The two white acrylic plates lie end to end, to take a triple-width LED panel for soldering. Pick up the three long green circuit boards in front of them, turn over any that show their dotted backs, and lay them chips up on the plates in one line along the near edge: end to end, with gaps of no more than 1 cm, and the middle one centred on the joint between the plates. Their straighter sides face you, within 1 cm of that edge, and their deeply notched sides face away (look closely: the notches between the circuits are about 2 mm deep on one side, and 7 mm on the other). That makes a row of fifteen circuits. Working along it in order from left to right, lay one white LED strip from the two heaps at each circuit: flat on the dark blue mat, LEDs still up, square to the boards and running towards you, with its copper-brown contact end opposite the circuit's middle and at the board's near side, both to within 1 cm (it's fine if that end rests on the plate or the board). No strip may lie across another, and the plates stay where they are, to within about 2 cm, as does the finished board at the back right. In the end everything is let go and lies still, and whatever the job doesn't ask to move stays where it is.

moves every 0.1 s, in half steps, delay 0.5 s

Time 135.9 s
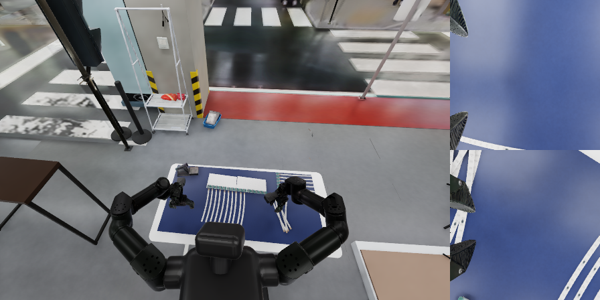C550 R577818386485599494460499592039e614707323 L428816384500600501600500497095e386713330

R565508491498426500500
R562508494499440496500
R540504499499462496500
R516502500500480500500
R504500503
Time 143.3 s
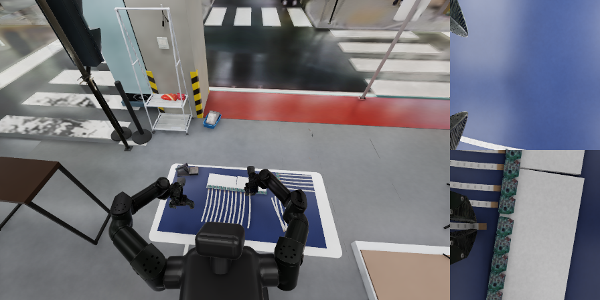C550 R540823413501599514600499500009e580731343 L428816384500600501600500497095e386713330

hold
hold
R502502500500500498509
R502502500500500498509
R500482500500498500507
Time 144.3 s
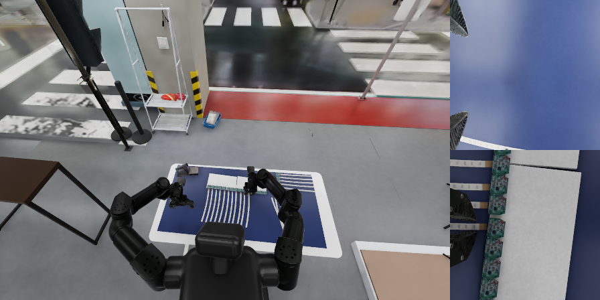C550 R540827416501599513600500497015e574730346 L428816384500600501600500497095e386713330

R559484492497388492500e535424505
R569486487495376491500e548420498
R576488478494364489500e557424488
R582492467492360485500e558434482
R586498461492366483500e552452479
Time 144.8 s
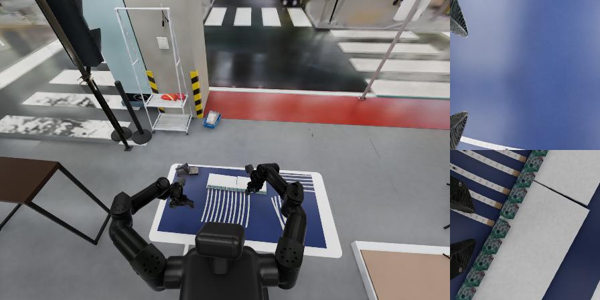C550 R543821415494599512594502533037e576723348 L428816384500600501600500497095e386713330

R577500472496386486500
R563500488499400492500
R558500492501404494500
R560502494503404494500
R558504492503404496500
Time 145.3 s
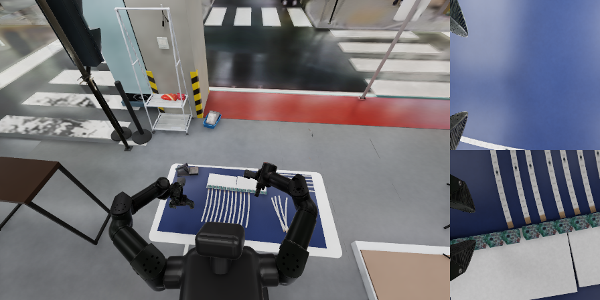C550 R554819414490599503520499598039e586708347 L428816384500600501600500497095e386713330

R554506495503404496500
R552508493503404496500
R546508494503412496500
R544506494501420496500
R530502496502442498500
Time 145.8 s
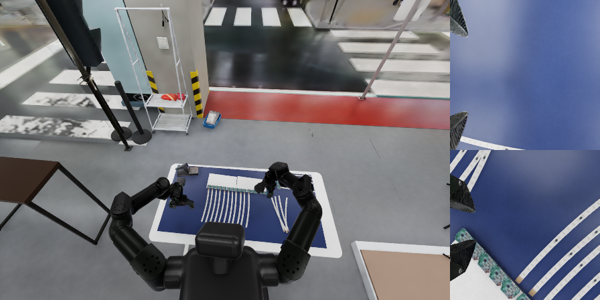C550 R567818411496600498438499578039e590706345 L428816384500600501600500497095e386713330

R520498497502460498500
R508500497500480500500
hold
hold
hold
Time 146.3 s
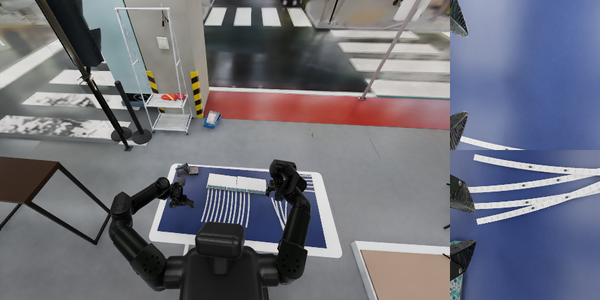C550 R579820410499600500400499502039e579709350 L428816384500600501600500497095e386713330

hold
R498518488500500500479
R497534480500498500479
R496540482498498500483
R497536492498498500493
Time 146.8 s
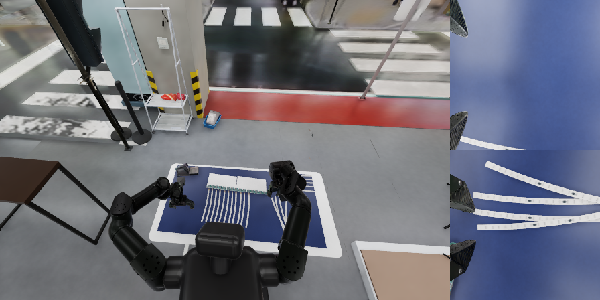C550 R581820409500600500401500488039e579706350 L428816384500600501600500497095e386713330

R500524500500500500494
R502514498500500500495
R502506500500500500489
R502504498500500500491
R502504498500500498493
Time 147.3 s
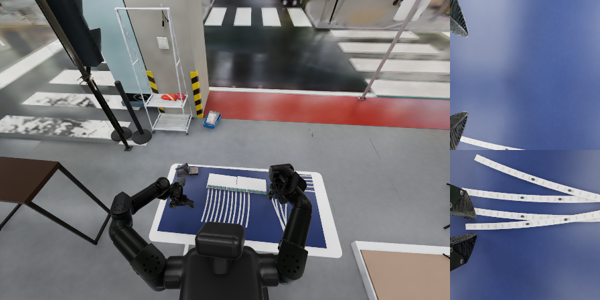C550 R581826407500600500401500487020e580708350 L428816384500600501600500497095e386713330

R506504497
R506486497
R506468497
R500456500
R498456502
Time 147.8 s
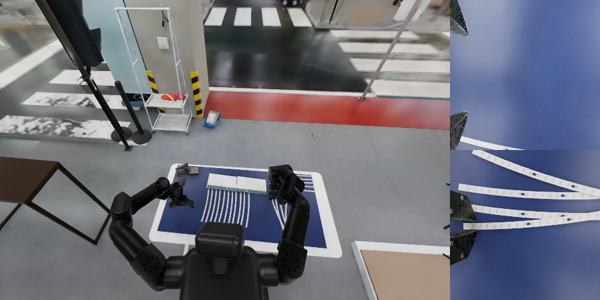C550 R580828407499600500401499487010e579710350 L428816384500600501600500497095e386713330

R496474503
R496488503
R496498501
hold
hold
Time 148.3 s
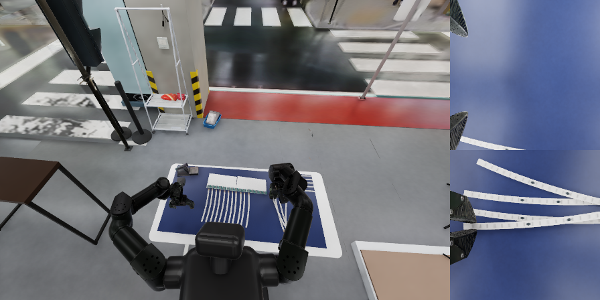C550 R581822407501600500401501487009e581706350 L428816384500600501600500497095e386713330

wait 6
R499500494500512502500
R498498488500524502500
R499498480500538500500
R497498476500546500500
R495496474500548502500
R496496472500550502500
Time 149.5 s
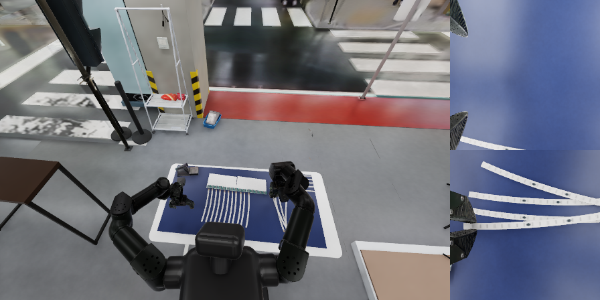C550 R581819407500600500401500489009e583704349 L428816384500600501600500497095e386713330

R494496471500550502500
R492496471500548502500
R490496471500548502500
R490496471500550500500
R490496471498550500500
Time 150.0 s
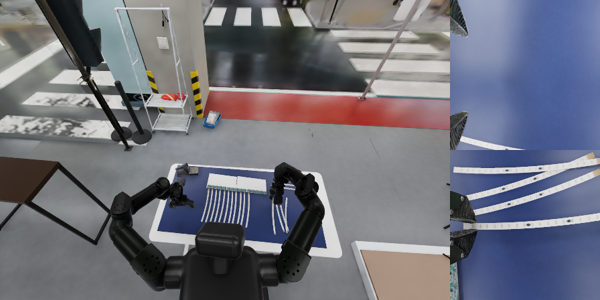C550 R580819402501600500403501526009e593703343 L428816384500600501600500497095e386713330

R486496472498548502500
R486496474500548502500
R486496470500548500500
R484496470500548500500
R482496472500548502500
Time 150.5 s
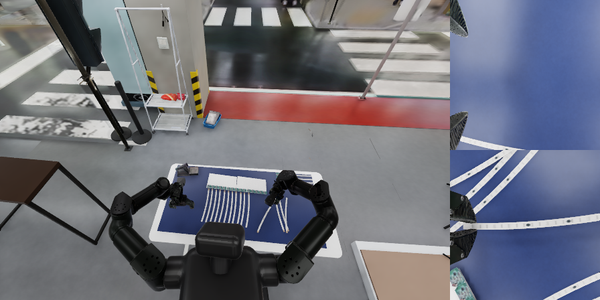C550 R579818397501600501422500563009e604701335 L428816384500600501600500497095e386713330

R482498472500548502500
R482500470498548500500
R480500468498548500500
R478500473500548500500
R476500471500548500500
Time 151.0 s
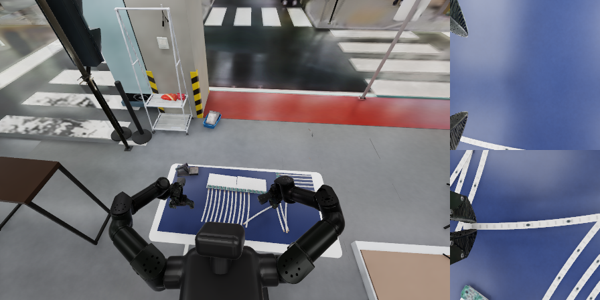C550 R576817390501600501462500592009e609700329 L428816384500600501600500497095e386713330

R474500471498548500500
R472502471498546502500
R470502474500546502500
R470502470498548500500
R468502472498550500500
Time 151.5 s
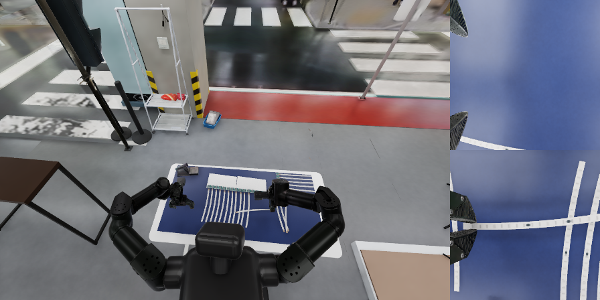C550 R572817383502600501507499600009e609702329 L428816384500600501600500497095e386713330

R464504474498550502500e487528508
R464506472498550502500e491520505
R466504474498550500500
R464506470498550502500
R462508471498550502500
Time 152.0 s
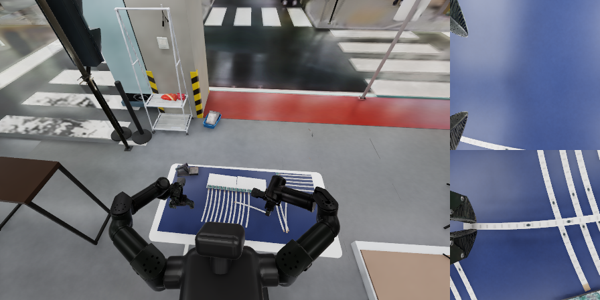C550 R566817377502600500549499587009e607709331 L428816384500600501600500497095e386713330

R466510468496550501500
R467512466496548499500
R465510464498548498500
R463508463498548500500
R463510461496548501500
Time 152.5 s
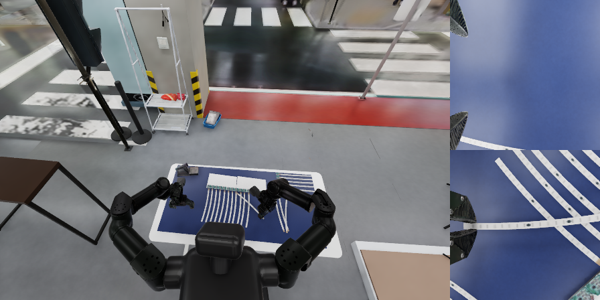C550 R556818371500600500583500556009e606715331 L428816384500600501600500497095e386713330

R463510463496548501500
R461506465498548502500
R466522470498540502500
R470538474498534500500e492522501
R482538488498518500500e487514508
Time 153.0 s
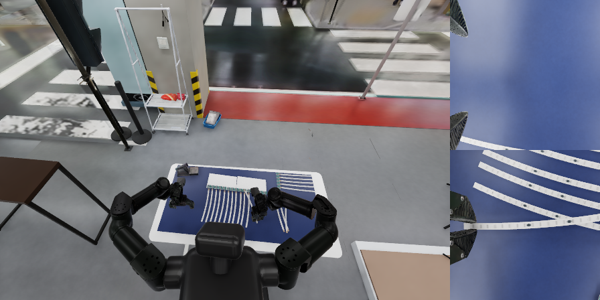C550 R547819365501600499599499513009e608719327 L428816384500600501600500497095e386713330

R494530497
R504516512
R504508512
R501502506
hold
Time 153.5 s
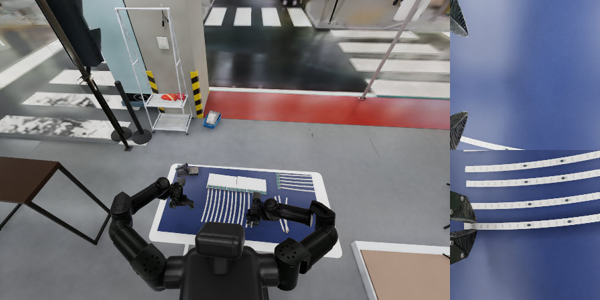C550 R539824360500600499597500476009e608724324 L428816384500600501600500497095e386713330

hold
hold
R500500498500500500508
R500500498500500500509
R502480500500498500507
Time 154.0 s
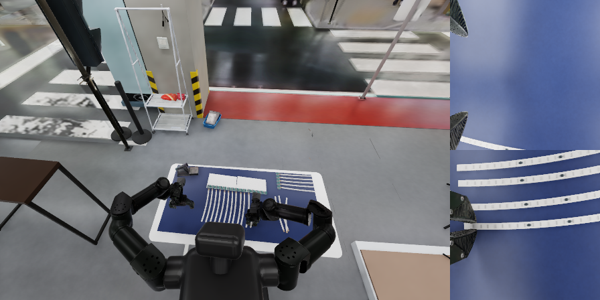C550 R539827362499600498597500476009e607725326 L428816384500600501600500497095e386713330

R504460499500494500500
R530462514502458500524
R554474525502422500524
R580484538504406497519
R580486540504400497508
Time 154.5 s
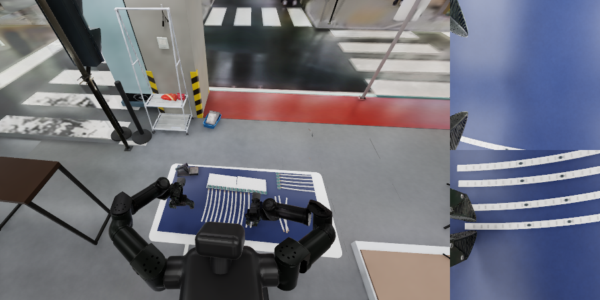C550 R539827361499600498597500476014e607725326 L428816384500600501600500497095e386713330

R580488540504398497500
R578488540504398497500
R580490538502392498500
R579490536504394497500e528430482
R580488526499402496500e529428478
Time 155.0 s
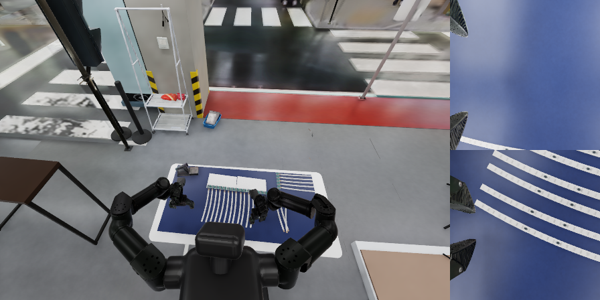C550 R549820364499600498594501534038e607717328 L428816384500600501600500497095e386713330

R584484523499392494500e536426465
R572486509497410492500e532442468
R583490503495396493500e536448455
R586496511497390494500
R573500506499430494500
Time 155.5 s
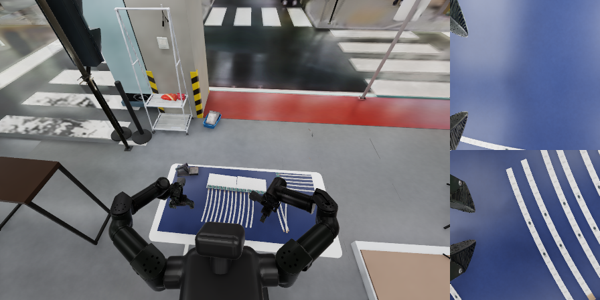C550 R562820372498600501552500586039e608710329 L428816384500600501600500497095e386713330

R570502511499436496500
R542502511500450498500
R559502518502444498500
R536502509500452500500
R559504520501442496500
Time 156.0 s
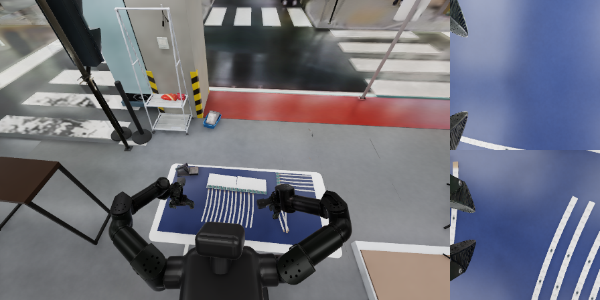C550 R574818377498600501482499598039e614700323 L428816384500600501600500497095e386713330

R536504513500452500500
R555504517500446498500
R555506517500424500500
R557506519499436496500
R542506511499458496500
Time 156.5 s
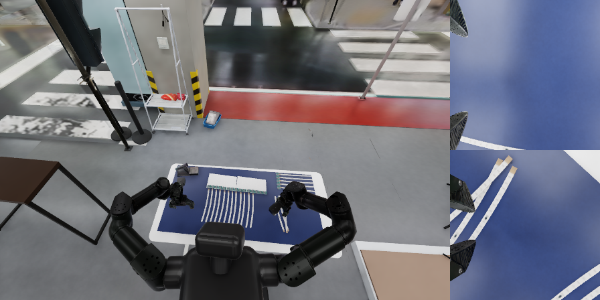C550 R587819379499600500432499574039e615698321 L428816384500600501600500497095e386713330

R519504504498480498500
R510504497498494498500
hold
R501502496
R501502496
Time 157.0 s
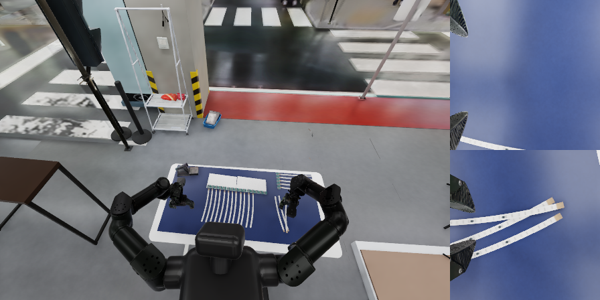C550 R598820384499600501404499528039e610697328 L428816384500600501600500497095e386713330

R501502496
R501502496
hold
hold
hold
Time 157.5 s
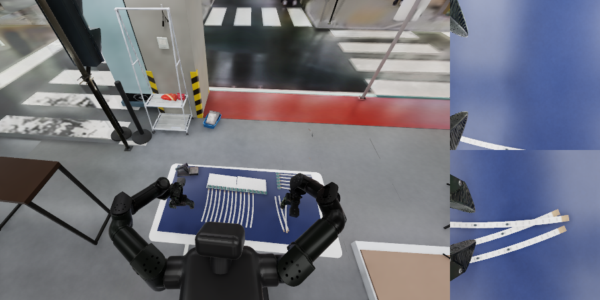C550 R600820384500600500403500522039e608697330 L428816384500600501600500497095e386713330

hold
R500518500500500500479
R500536500500500500479
R502538500500500498483
R502532502500500498493
R503520504500500500494
R503510504502500500495
R503506504502500498489
R503504504502500498490
R504504503502500498493
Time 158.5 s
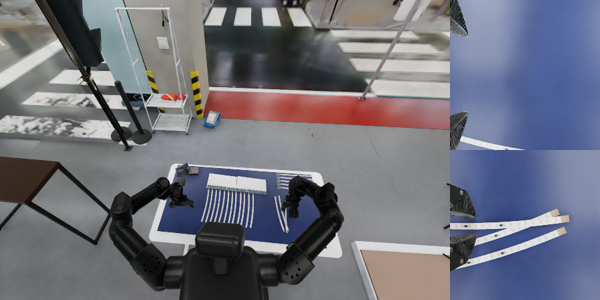C550 R600825384500600500403500522021e607700331 L428816384500600501600500497095e386713330

R508504501
R510486501
R510468501
R506456503
R499454508
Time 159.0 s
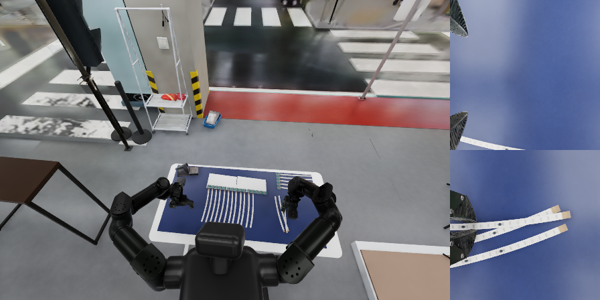C550 R599827384499600500402499522010e607701332 L428816384500600501600500497095e386713330

R499472506
R499488504
hold
hold
R498498502
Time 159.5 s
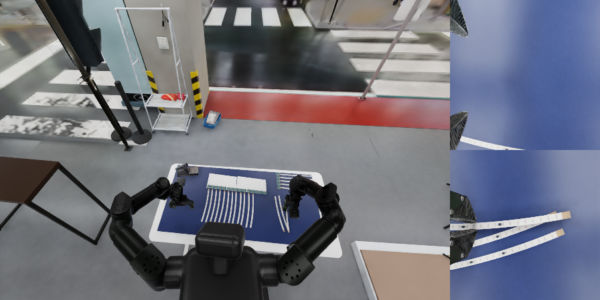C550 R600823383500600500402500522009e608698330 L428816384500600501600500497095e386713330

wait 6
R494498501500512500500
R486498500500524500500
R473496497500544502500
R463494497500560502500
R455494496500570502500
R449494495500574502500
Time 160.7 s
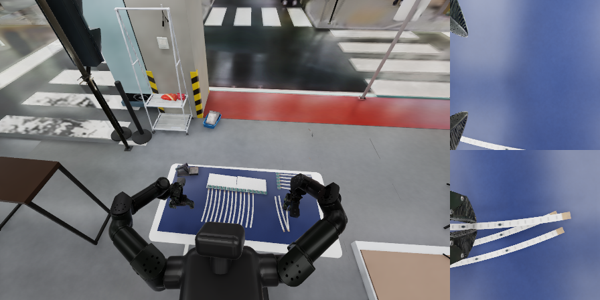C550 R600819384500600500403500524009e609697329 L428816384500600501600500497095e386713330

R447494493498576502500
R447494493498574502500
R445496493500574502500
R444498491500574502500
R445498493500574502500
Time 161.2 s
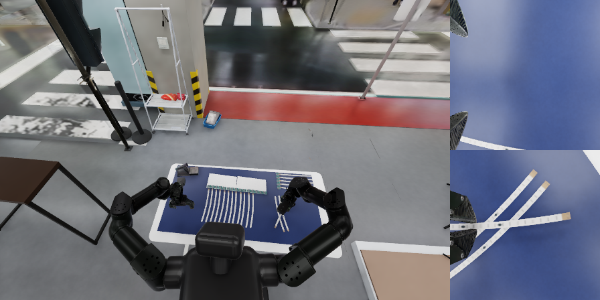C550 R594818384501600501422500562009e613697324 L428816384500600501600500497095e386713330

R445498497500574500500
R443498497500572500500
R441500498500572502500
R445502497500574502500
R447504499498576502500
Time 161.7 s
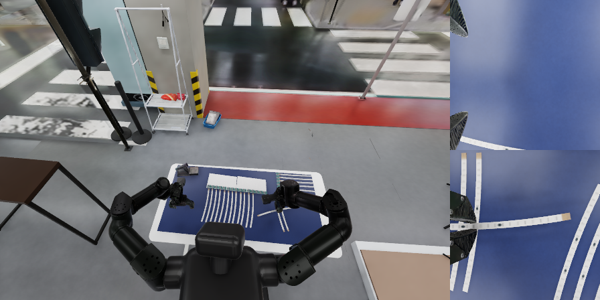C550 R583817383501600500483500598009e614698323 L428816384500600501600500497095e386713330

R443508499499578504500
R445510499499578504500
R447512493498582502500e487528506
R447512495498586502500e498518498
R455514492496590499500
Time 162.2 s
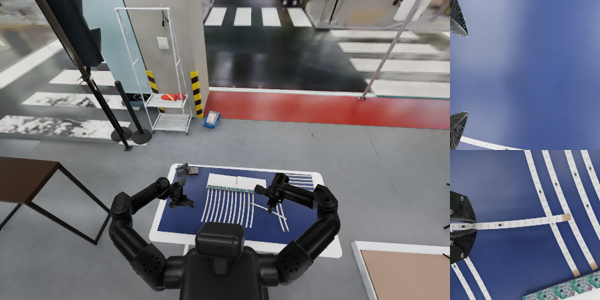C550 R570817382502600500556499583009e606706332 L428816384500600501600500497095e386713330

R460516489496588499500
R468532486496568501500
R470542490498552500500
R486538500498526500500
R492532503
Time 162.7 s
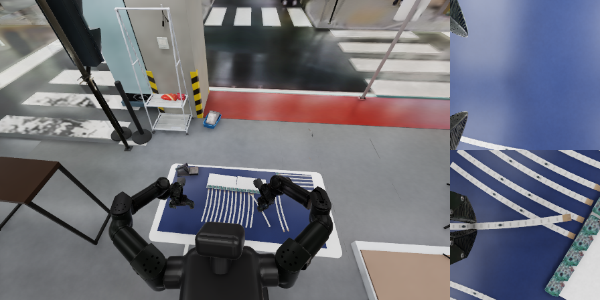C550 R557818383499600501596500529009e603715334 L428816384500600501600500497095e386713330

R502518516
R504510514
R501502508
R501500504
hold
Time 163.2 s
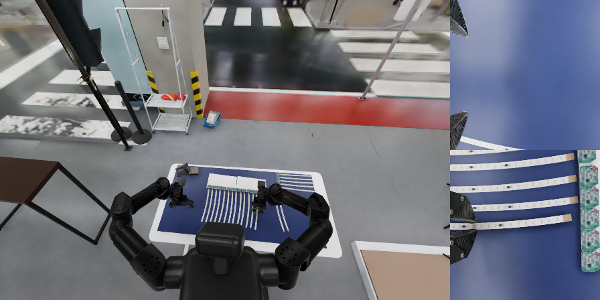C550 R550825382499600499598501483009e603721331 L428816384500600501600500497095e386713330

hold
R500500502500500498508
R500500502500500498509
R500482502500498500507
R502464500
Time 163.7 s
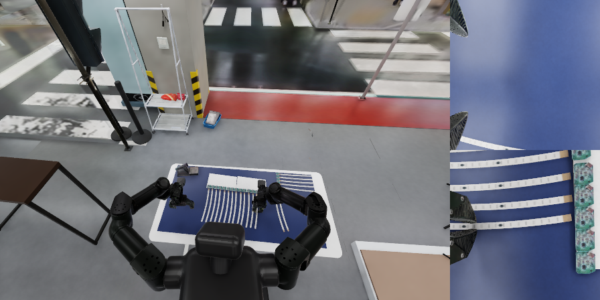C550 R551827384499600499598501482009e602722333 L428816384500600501600500497095e386713330

R514464502502462500524
R527472503502426502524
R541482507502410498519
R543486506502404498508
R541488507502400498500
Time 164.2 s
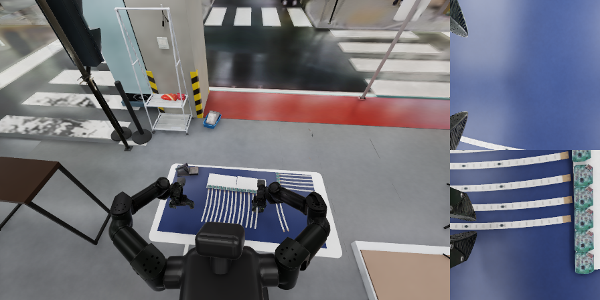C550 R551825383500600499599500483016e601721333 L428816384500600501600500497095e386713330

R541486507502396498500
R545486502502386498500e525434491
R556486499501372496500e536420479
R561486492499362496500e544418466
R564488480495354495500e547426458
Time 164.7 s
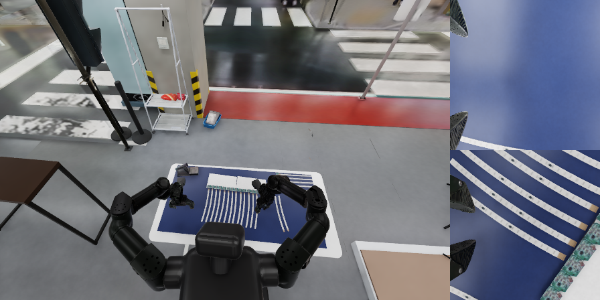C550 R558821383499600499587501549039e600715336 L428816384500600501600500497095e386713330

R571492469495352491500e546440454
R576498464494354489500e538456455
R576504468494364489500e528470466
R574504480497374492500
R571504489499380494500
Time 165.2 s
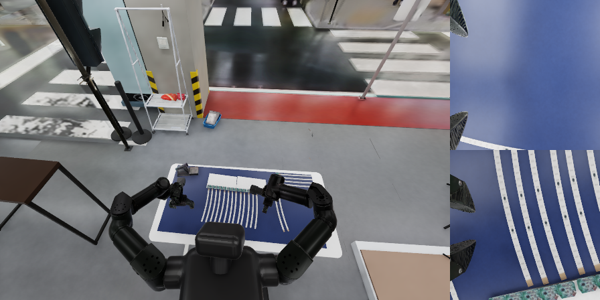C550 R564819387497600504528497596039e604704334 L428816384500600501600500497095e386713330

R568506493499382496500
R558506496499394496500
R549504502499410496500
R531502504500440498500
R521502503502460498500
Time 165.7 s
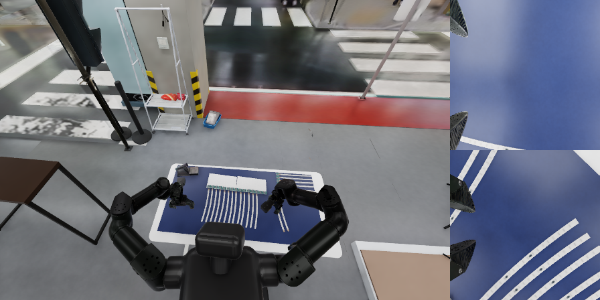C550 R576819383498600501429498570039e610696328 L428816384500600501600500497095e386713330

R510502501502480498500
hold
hold
hold
hold
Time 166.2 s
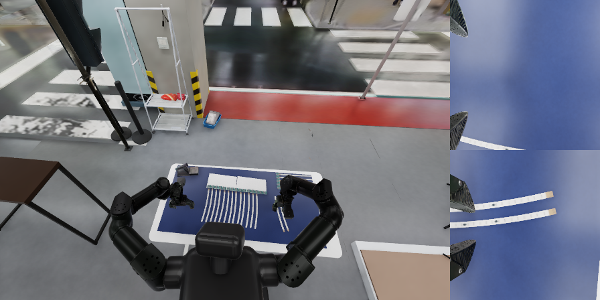C550 R587820382500600500400500500039e605694333 L428816384500600501600500497095e386713330

R498516500498500500479
R498534500498500500479
R500540498500500500483
R502534498500500500493
R500520500500502500494
R500512502500500500495
